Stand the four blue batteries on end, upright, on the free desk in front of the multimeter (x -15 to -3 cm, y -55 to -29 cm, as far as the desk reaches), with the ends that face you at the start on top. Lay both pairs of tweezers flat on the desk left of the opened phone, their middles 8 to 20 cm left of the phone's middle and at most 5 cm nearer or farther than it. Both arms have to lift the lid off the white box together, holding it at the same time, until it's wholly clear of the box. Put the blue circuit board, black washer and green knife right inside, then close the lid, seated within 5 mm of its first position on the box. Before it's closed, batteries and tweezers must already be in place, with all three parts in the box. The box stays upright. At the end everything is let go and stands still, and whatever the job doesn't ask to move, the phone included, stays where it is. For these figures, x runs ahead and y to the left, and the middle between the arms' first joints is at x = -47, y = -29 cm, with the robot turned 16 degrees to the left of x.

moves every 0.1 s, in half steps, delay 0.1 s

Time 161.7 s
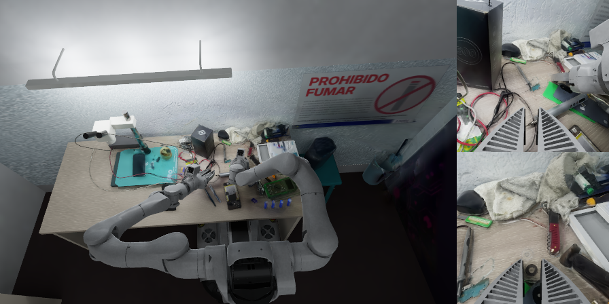C559 R507842446511572569599501483025e561729366 L465822414545559567589479459018e379724303

R500500500
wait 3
R500502500500500500495
R500502500500500500495
R500502500500500500495
R498502500500500500495
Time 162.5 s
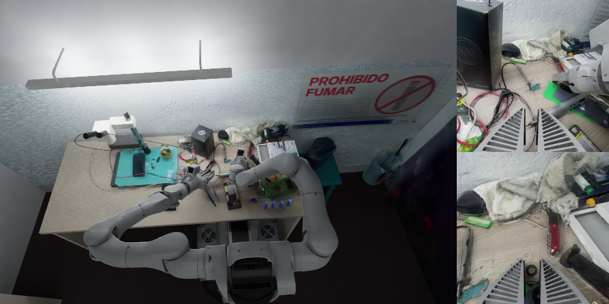C559 R507842447511572569599501483021e561729366 L465822414545559567589479459018e379724303

R498502500500500500495
R498502500500500500495
R496502498500500500495
R496502498500498500495
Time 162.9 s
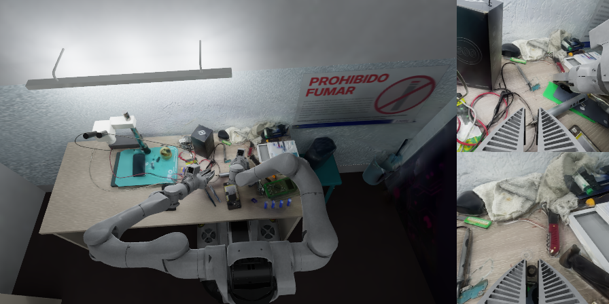C559 R507842447512572569598501483013e561729366 L465822414545559567589479459018e379724303

R496502498500498500495
R498502498498500500495
R500502498498500500495
R500502498498500500508
